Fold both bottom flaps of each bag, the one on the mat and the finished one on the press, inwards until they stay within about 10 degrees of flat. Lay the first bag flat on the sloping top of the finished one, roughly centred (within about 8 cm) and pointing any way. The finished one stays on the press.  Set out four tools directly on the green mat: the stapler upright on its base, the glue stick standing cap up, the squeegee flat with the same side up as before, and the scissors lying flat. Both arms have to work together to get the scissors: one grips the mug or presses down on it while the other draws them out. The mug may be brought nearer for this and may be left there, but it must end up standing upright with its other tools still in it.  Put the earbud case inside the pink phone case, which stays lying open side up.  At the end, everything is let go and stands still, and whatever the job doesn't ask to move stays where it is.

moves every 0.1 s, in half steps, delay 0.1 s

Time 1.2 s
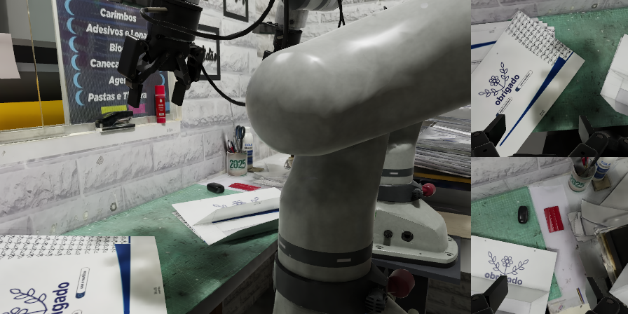C511 R530501533486595528576493564088e611430419 L465508404472594518561503579088e579449320

R528510545498516491500 L539528533495506494500
R539518564495520485500 L554538544493510492500
R520510544495512491500 L533524529495506497500
R521508537496514493500 L529522528496504495500
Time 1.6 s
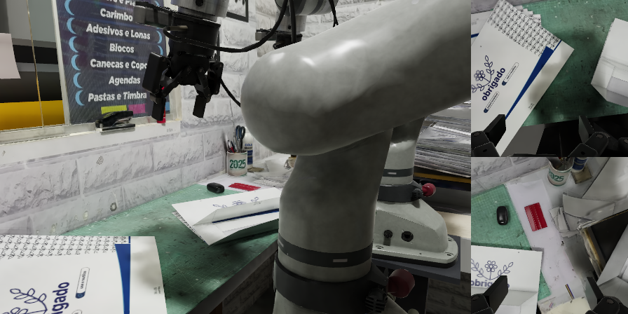C511 R536504543495596527582489556088e603425425 L473514410477596516565504576088e576447318

R531510542496518490500 L539528533495506494500
R541518562495520485500 L554540544493508492500
R518512545496512490500 L532522531497504497500
R521508540498512491500 L529522528496506495500
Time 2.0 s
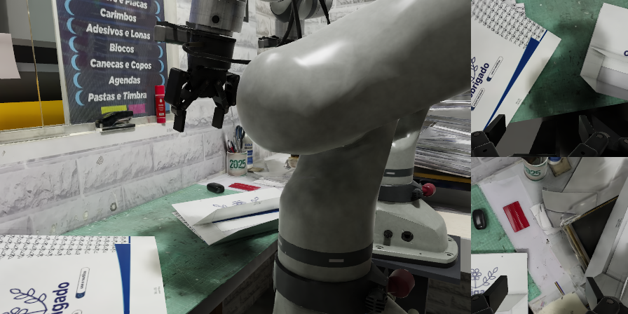C511 R542507552505597524587484546088e596421433 L481520417481597513568504573088e571443318

R531508542496518490500 L539528533495508494500
R540516561494520487500 L555538545492508494500
R519512547495512491500 L532524531496504495500
R520508541498512491500 L531522526496504495500
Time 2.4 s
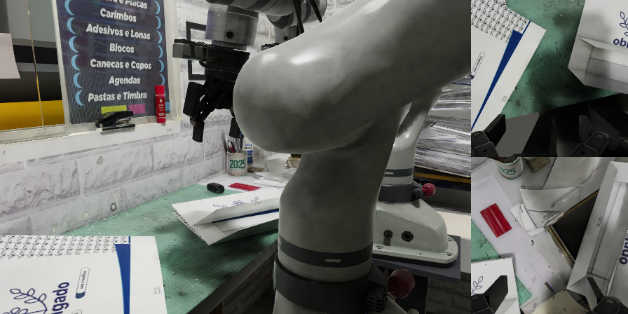C511 R548509561514597520591479537088e589419442 L489526423485598510572504569088e566438320

R531508542499518490500 L539528533495508494500e482474529
R540518561495520485500 L554538544492510494500
R521514545495512491500 L532524531496504495500
R520506541496512493500 L529520528496504495500
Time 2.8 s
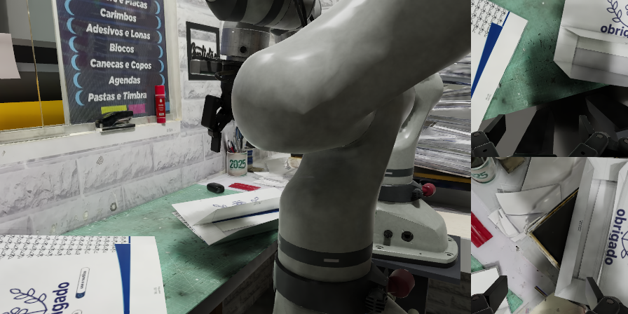C511 R553512570523596515593473527088e583419453 L497532429489599506576504565088e562433326

R528506542498518491500 L542528533495508494500
R540516561495522485500 L555540545493510492500
R521516545496512490500 L530524532496504495500
R518508540496512493500 L528520526496504495500
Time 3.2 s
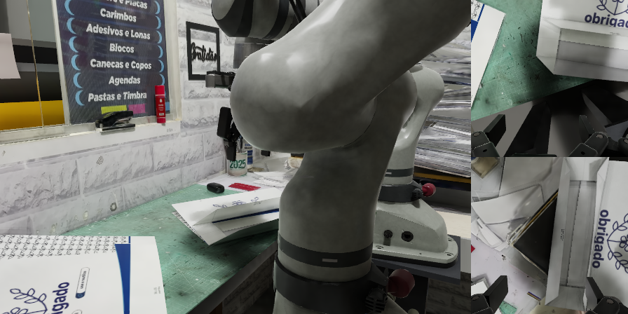C511 R559515580531594510593467517088e577420464 L505538436494600503579503561088e556428333

R530504540496516490500 L540526531495506494500
R541514562494520487500 L555540542493508492500
R519516547496514490500 L532526533496504495500
R506502516 L529522528496506495500
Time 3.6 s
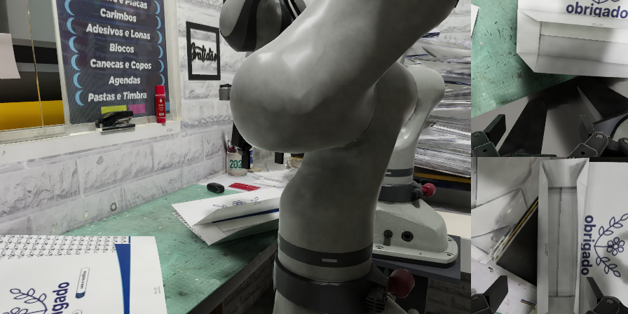C511 R565518589539592503592461507088e573423475 L513543442498600499582502558088e550423342

R499490493 L537526531493508495500
R500496494 L550536539492508494500
L530526532495504497500
L520516523497504497500
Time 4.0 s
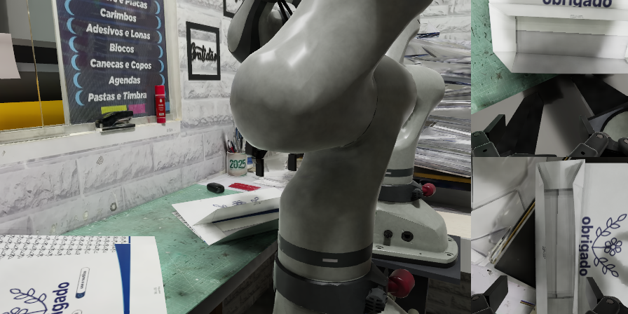C511 R565517589539592503592461506088e572424477 L521549448502600495584501554088e543421352

L521516519497504497500
L525518520
L517516517497502500500
L512510514497504500500
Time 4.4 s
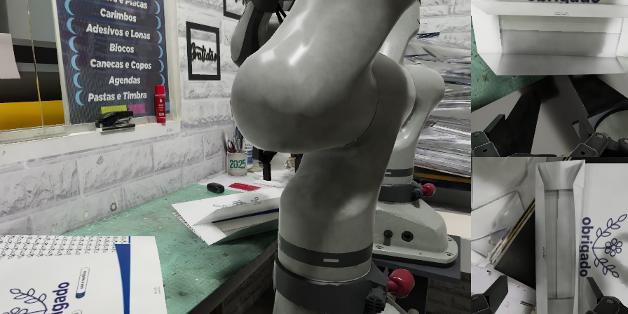C511 R565517589539592503592461506088e572424477 L525552452504600493586500552088e539420359

L512508511
L509508511499502498500
L509508511
L511508509499502498500
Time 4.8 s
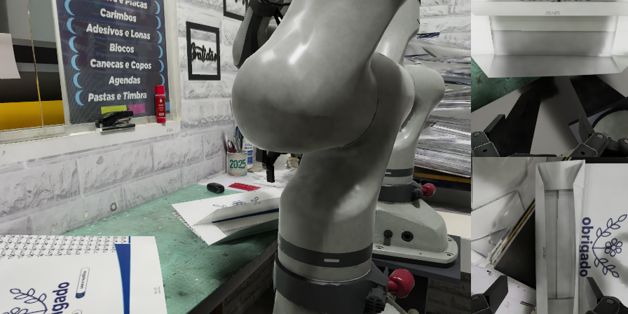C511 R565517589539592503592461506088e572424477 L528554454504600492587500550088e536420362

L509510511
L505506506
L501502504
hold
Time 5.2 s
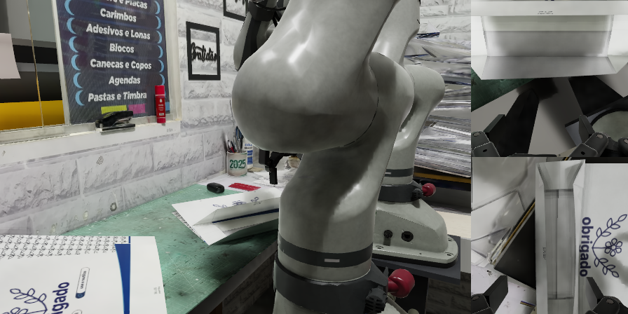C511 R565517589539592503592461506088e572424477 L529555455505599491587500549088e534420365

hold
hold
R514522501500500500484 L502530496496500498500
R530544501499500498484 L505560493495500497500
R539560503500500497487 L506582495493500495500
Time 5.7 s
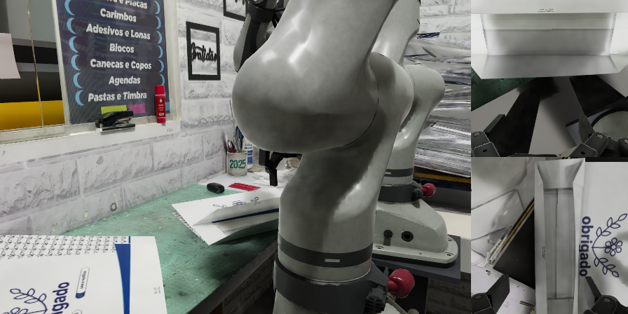C511 R567519589540592502592460506080e572424477 L530558454505599490587500549088e533420367

R524538506 L501550502
R517532504 L503542500496500498500
R524538503502500499500 L507552496496498498500
R537556503 L511578491493498495500
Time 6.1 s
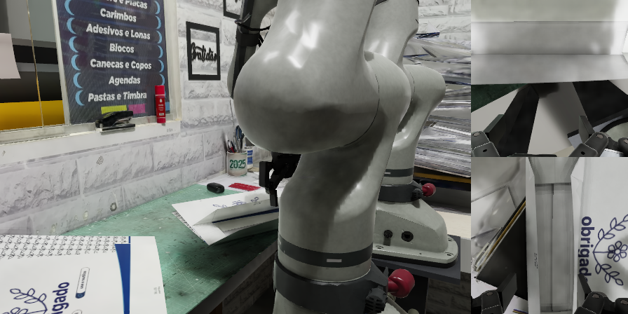C511 R572528589541591502591459506072e572425479 L531569453507599486587500549088e522422378

R522538504 L502554499
R517534504502502499500 L490536516503500503500
R520544504 L486532530507500508500
R524554503499500498480 L483526538509500508500
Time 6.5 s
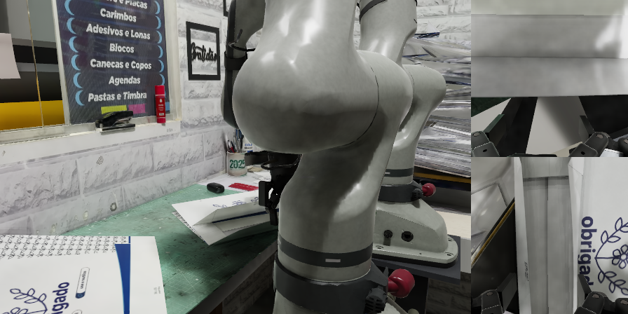C511 R577536590542591502590458505072e572426481 L530580454508599486587500550088e513426387

R518544506500498500480 L474506544511500504500
R510522502502498499483 L468480546514500509500
R508520501502500499494 L476480539514500509500
R510520502 L479496540516500510500
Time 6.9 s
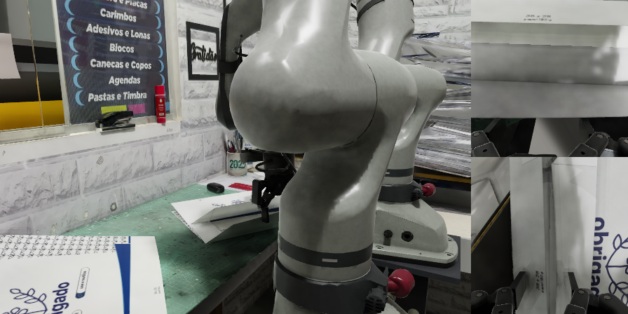C511 R580544590543590502590457506051e571428484 L525580463503600494586500550088e511428390

R507516505 L473506542519500510500
R505510503 L476518539516500510500
R504508502 L482526531511500506500
R503506500 L488522523507500505500
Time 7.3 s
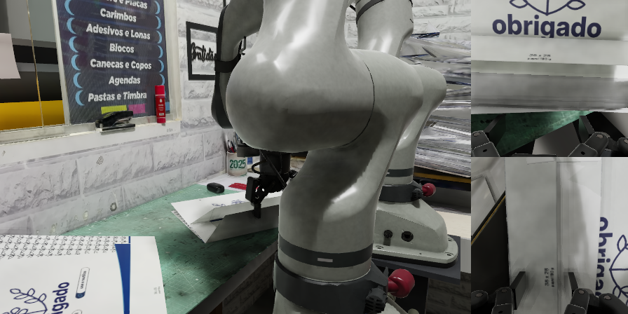C511 R581546590543590502590457505052e571428485 L521581471497600506586500550088e511429392

R501506502500500506500 L490520516
R501504502501500510500 L495518510
R501502502499498511500 L494520511
R502504499499498511500 L494518511503500500500
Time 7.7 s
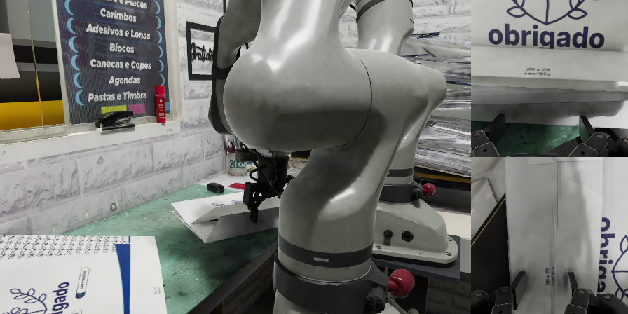C511 R582546590540592502591460505052e572428485 L519585474495600508586500550088e510432396

R499504498498500507500 L497516508
R499506498 L501516504
R499506498 L500514503
R500506500 L498512504
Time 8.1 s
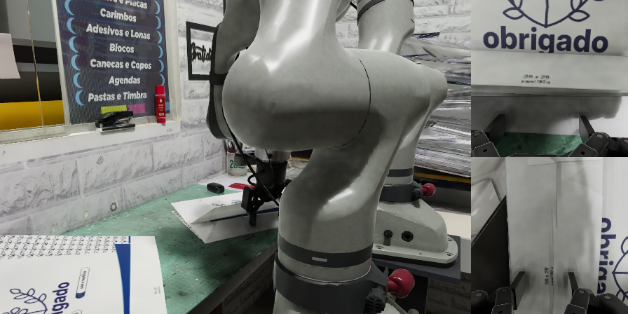C511 R582546590537593502593463505052e573428485 L518588475495599509586500550088e509434399

R500506500 L497510503
R500506500 L498508501
R500506500 L500506500
R500506500 L500506500
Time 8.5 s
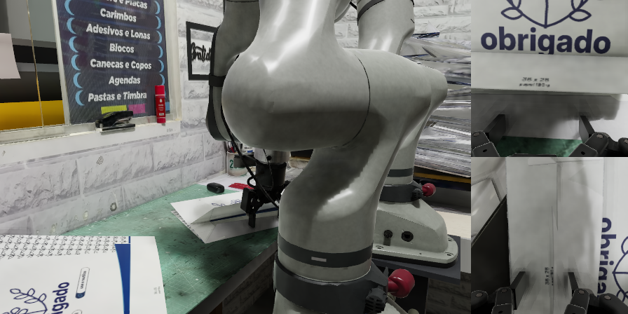C511 R582546590537593502593463506052e572428485 L518589476495599509586500550088e509435400

R500506500 L500506500
R500506500 L500506500
R500506500 L500506500
R500506500 L500506500
R500506500 L500506500
R500506500 L500506500
R500506500 L500506500
R500506500 L500506500
R500506500 L500506500
R500508500 L500506500
R500512500 L500506500
R500512500 L500506500
R500510500 L500506500
R500510500501500492500 L500506500
R502510499501500483500 L500506500
R500508500501500486500 L500506500
R500506500 L500506500
R507504502 L500506500
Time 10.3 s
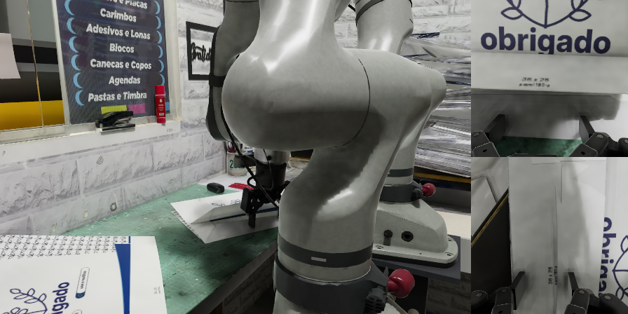C511 R581547590544590503590456506052e571428486 L518589476495599509586500550088e509435400

R506504500 L500506500
R503504500 L500506500
R503504500 L500506500
R503504500 L500506500
R503504500 L500506500
R503504500 L500506500
R503504500 L500506500
R503504500 L500506500
R503504500 L500506500
R482464500 L499456493
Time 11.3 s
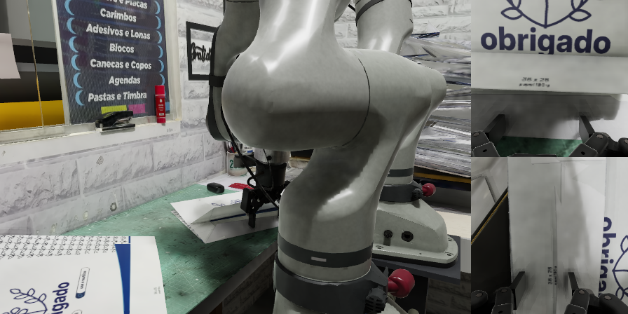C511 R581547590544590503590456505052e571428485 L518589476495599509586500550088e509434398

R459422498 L497408484
R436396484498490501518 L475374477498508507460
R431404470497482503518 L456382474496514511460
R451454465497478503515 L454422487495516507463
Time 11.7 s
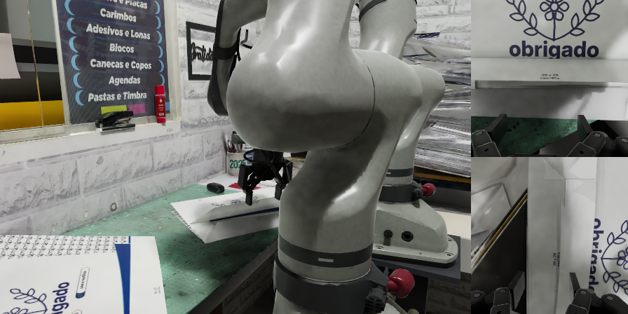C511 R572532589543590505590457510060e572425480 L515571474492599510588502547079e515426386

R468480469497478503506 L451444492497516505473
R474492470498478504500 L454452492498516507484
R480490480500484503500 L471464494500510506494
R480486477498484504500 L468460493498510507500
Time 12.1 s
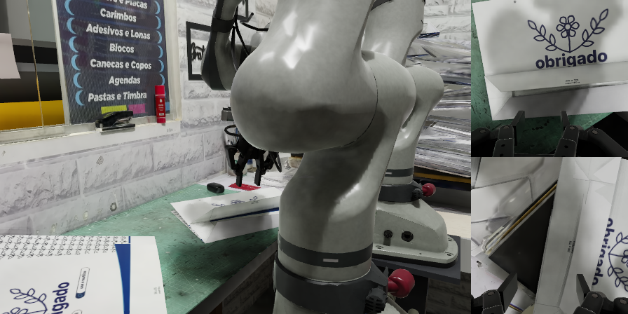C511 R565528583540591509588459525070e574422472 L505558473488599510593508537047e521421375

R476490476497480503500 L459458493498514507500
R468488469498476504500 L447444493497516508500
R476488476500484503500 L465460493497510505500
R482488479500484503500 L470464496498510504500
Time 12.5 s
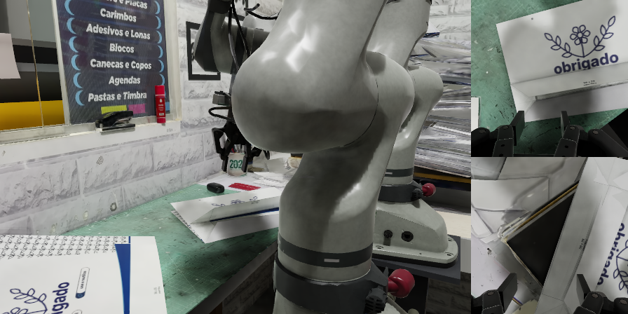C511 R560526578536592513585462538071e576421466 L496549472483598510595513528048e526420369

R479490479498480504500 L461460497498514507500
R468488469500476506500 L445444495498516510500
R479488476498484504500 L465460493498512507500
R480490477498484504500 L466468500498512504500
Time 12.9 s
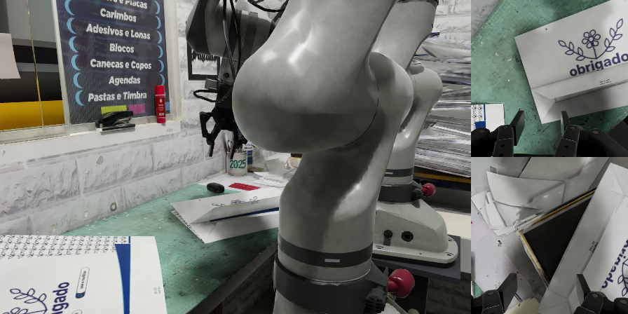C511 R555524573531593517579465549071e579419460 L488540472479597511596519519048e528419365

R475490477497480503500 L454466502498514507500
R467486468498478504500 L441450506498516510500
R478488474500486503500 L463464500498512507500
R482492479498484504500 L464472505497512505500
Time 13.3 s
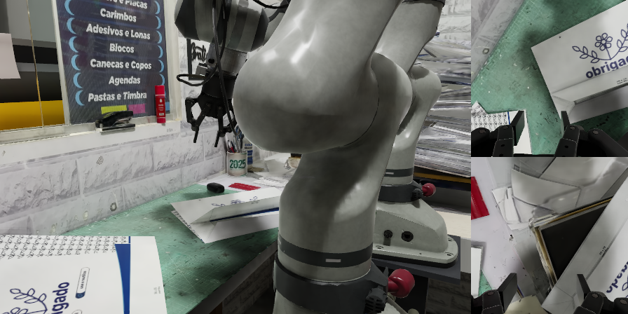C511 R550523568527594519573467560071e581419455 L478532473475596512597524509048e529419363

R476492476498478504500 L451472511498516507500
R467488468498478504500 L433462518498516510500
R478488474500486503500 L456476514498512507500
R481492475498484504500 L462482517498512507500
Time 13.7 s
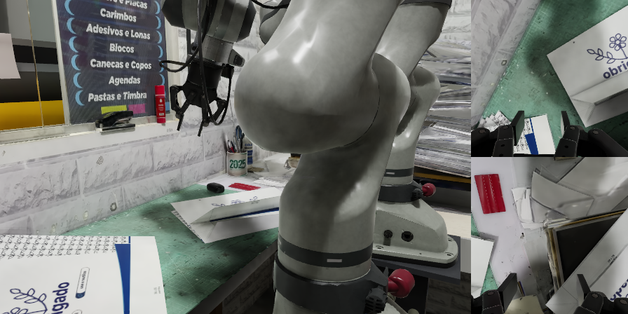C511 R546521564522595521564469570071e584419450 L468526475471595514596530499048e527419364

R478494471497478503500 L452480521498516507500
R470492462498476504500 L433472526498516510500
R479494473498486504500 L452484521498512507500
R484500472498486504500 L460486524498512507500
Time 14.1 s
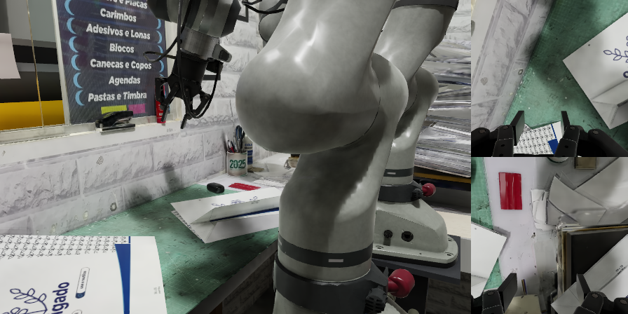C511 R541520558517596522555472579071e587419446 L457522479467593516593535489048e523419367

R480502465498478501500 L453484528498514507500
R472504453500476503500 L434478534499516508500
R481500466500484503500 L453488525500512506500
R485504468498484501500 L459488523500512506500
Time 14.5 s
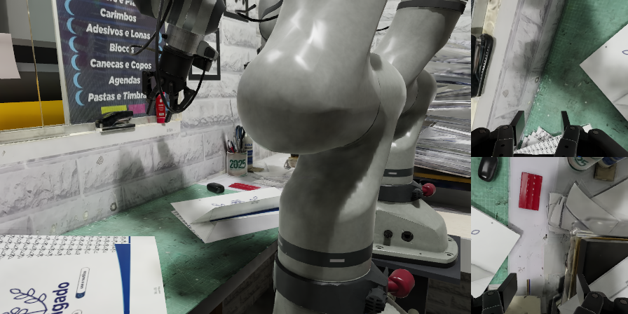C511 R537521551513596524543473586071e591419441 L447518485464591519590540480048e518420370

R482508460498480501500 L453482525498514510500
R476512444497476503500 L434478534498516510500
R486506462500484503500 L453488525498512507500
R486510462498484501500 L457486524500512506500
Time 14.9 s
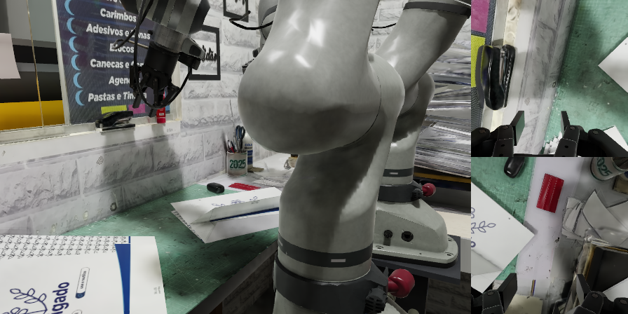C511 R533523543509597524531475592071e595420437 L437515490460589522585545471048e513422374

R482516455500480500500 L451480526499516508500
R478522437498476501500 L435478532499516508500
R487512458500484503500 L453490525500512506500
R490512461498486501500 L460488524498512507500
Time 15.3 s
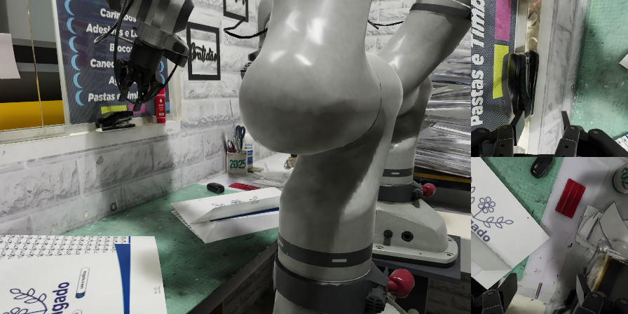C511 R530527533505597524518476595071e600422434 L426511496458587526579549463048e507424378

R485518452500480500500 L453480528497514508500
R478524435500476500500 L434476534498516510500
R488514455501484502500 L453490525500512506500
R487514458498484501500 L485496510
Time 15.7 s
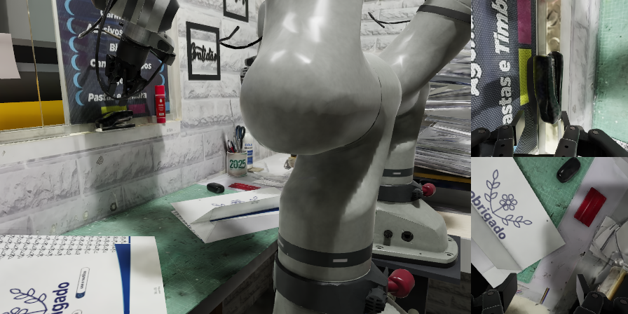C511 R527531523502597524505476597071e605424431 L416508501456585529572553455048e502427381

R482520449498478501500 L504496499
R477526430498474501500 L504496499
R481524432500474500500
R482522436498474501500
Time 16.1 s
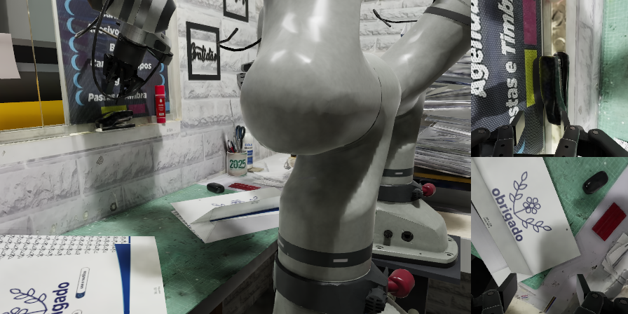C511 R523536512498597523489477597071e610426429 L415507502456585530571553454048e501427382

R479524436498476501500
R479524436498476501500
R479524436498474501500
R480522440498476501500
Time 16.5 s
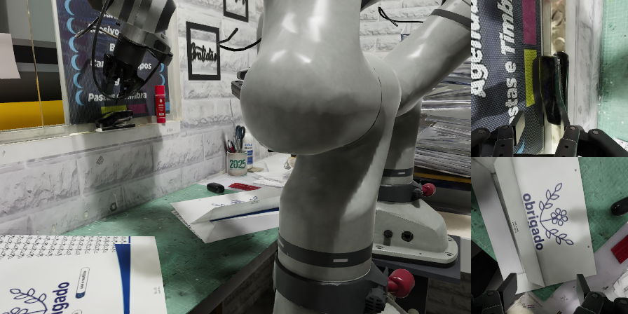C511 R519541499494598521471478593071e616428430 L415508502456585530571553454048e501427382

R489512462498486501500
R489508469500490500500
R489508472500490500500
R490512467500488500500e541508584
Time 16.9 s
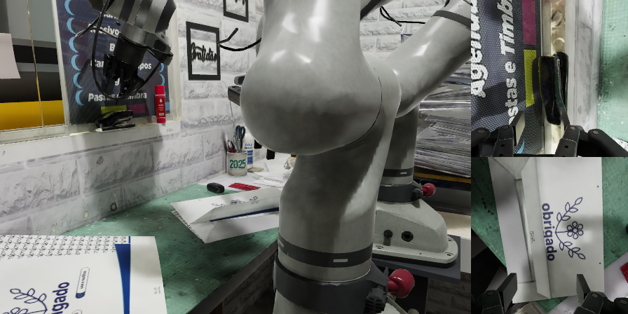C511 R517544491492598519460479589071e619429434 L415507502456585530571553454048e501427382

R492510475500490503500e553516613
R493506480498492501500
R496502483e525516560
R498500494503496500500
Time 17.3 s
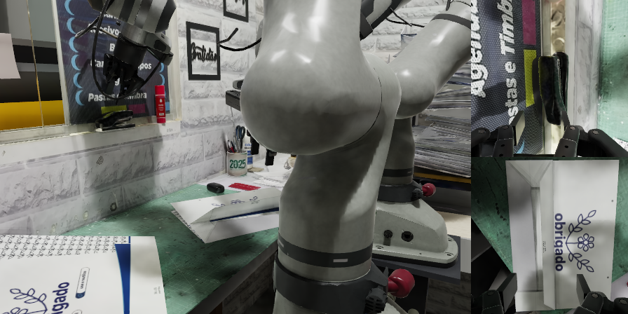C511 R515547486490598518455480587071e626432451 L415507502456585530571553454048e501427382

R496504490500494500500
R495504485498494501500e513512539
R498502491
R498500494
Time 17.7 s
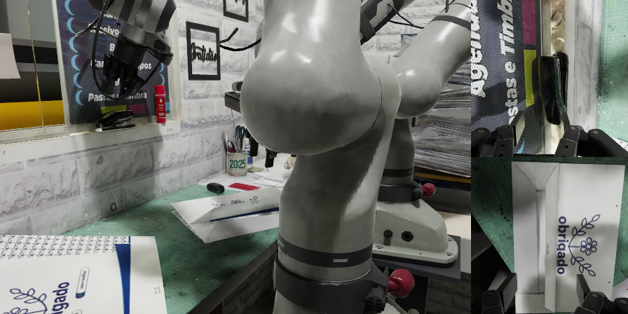C511 R514548484489598517451480585071e628433457 L415507502456585530571553454048e501427382

R499498496
hold
R500498503
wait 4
R495528510 L494516505
R489556518 L486534512
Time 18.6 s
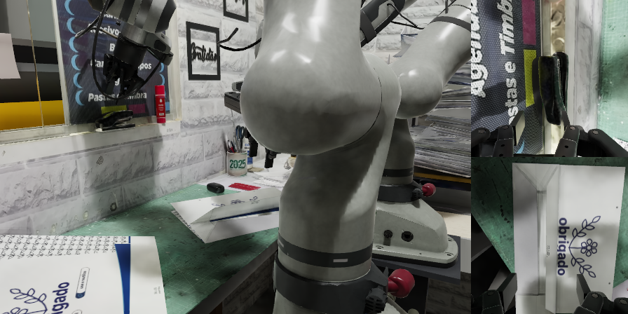C511 R514548483489598518451479585071e626433460 L415508502456585529571553454048e500427382

R484570519500502500500 L483542517
R483566517 L485534516501498502500
R483562520500502500500 L489526509
R487562519 L492522507
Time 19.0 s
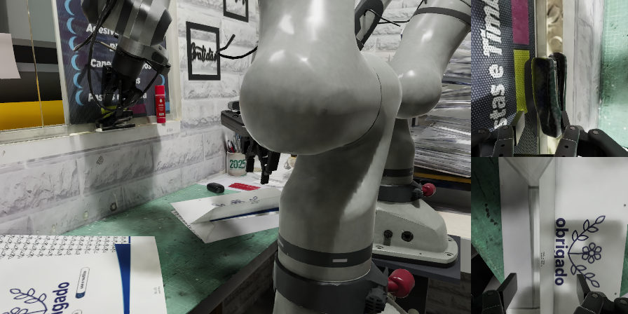C511 R512561487490598518452479585071e608424460 L413515504456585529571553454048e497430385

R488558516 L492528507
R489554512 L494528505
R492548509 L498522504
R492538509 L500518503
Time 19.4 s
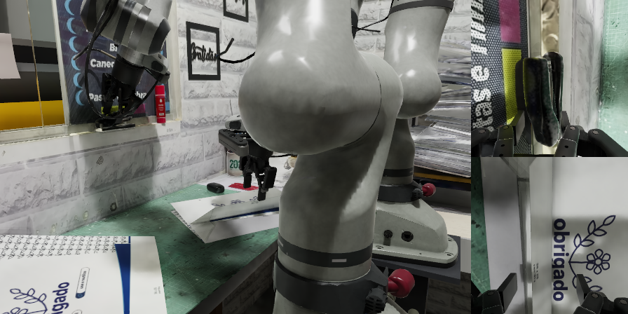C511 R510572489490598518452480586071e585420461 L412520504456585529572553454048e495431387

R495522507 L498510501
R498516504 L496508501
R498512504501502502460 L497508500
R497510503500502500460 L498506501
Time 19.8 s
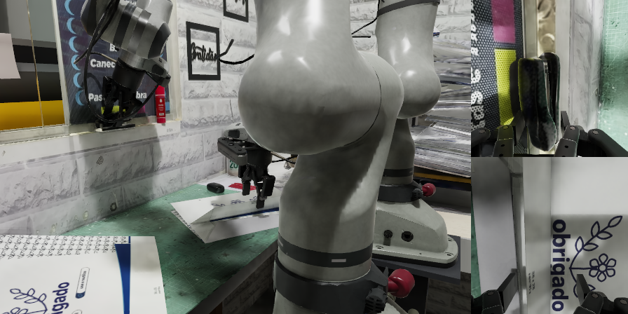C511 R509577491490598518453479586069e574420461 L412522504456585529571553454048e495432387

R498506501500500500460 L498504501500500500460
R497502500500500500460 L498504501500500500460
R499500498500500500460 L498504501500500500460
R500500500500500500463 L500508500499500498465
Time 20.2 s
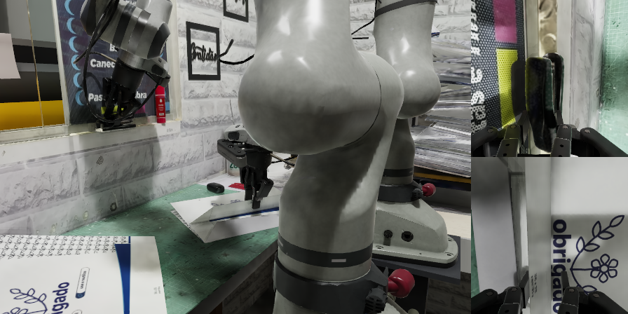C511 R509578491490598518453479586031e572420461 L412522505456585529571553454035e495432387

R500500500500500500474 L510496494499500498465
R500500500500500500484 L519486489499500498465
R500500500500500500494 L534464478
L539446474
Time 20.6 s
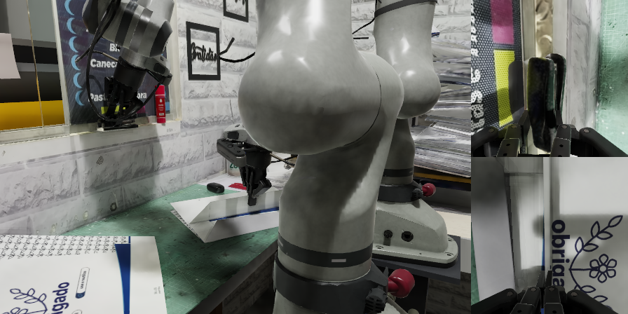C511 R509578491490598518453479586003e572420461 L414520503456585529572552454033e497430386

L525458481500500503467
R500480500 L528456481501500502467
R500460500 L537450479500500500467
R500438500 L530454482
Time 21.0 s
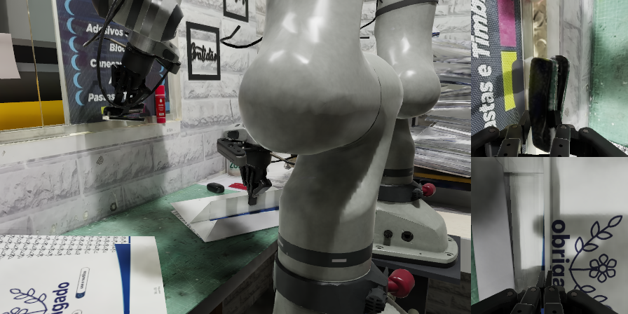C511 R509576491490598519453479586003e576420461 L421512499456585529571553454032e503426380

R503436497 L512476490
R503434497 L494506505
R502430499e627530515 L491504508
R502434499e610534514 L498488501
